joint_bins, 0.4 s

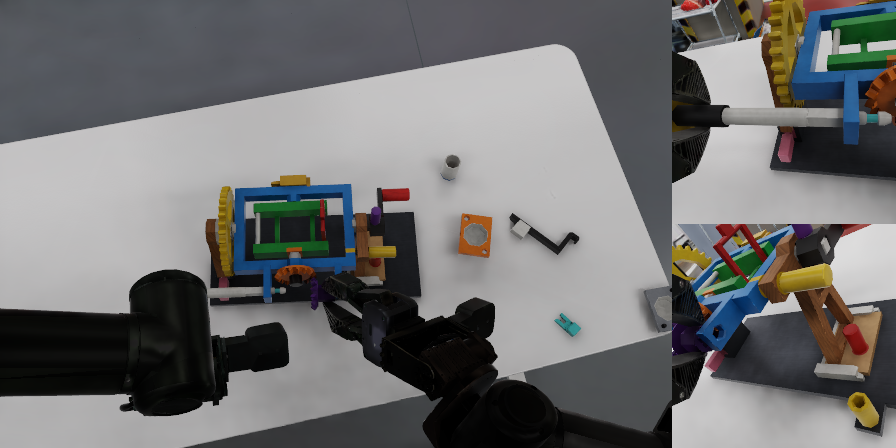R joints -13 -51 47 -143 -157 -51 -31, 410 -61 154, 60 49 -64, -77 12 -63, 22. L joints -110 26 -124 -124 97 69 50, 446 146 155, 64 11 -76, -77 11 -63, 19. Camera 149 -28 1099, 36 -7 -93, -18 -98 0

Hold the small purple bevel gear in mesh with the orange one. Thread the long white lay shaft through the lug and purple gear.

127 128 127 130 127 129 127 25 130 121 130 132 137 128 134 12
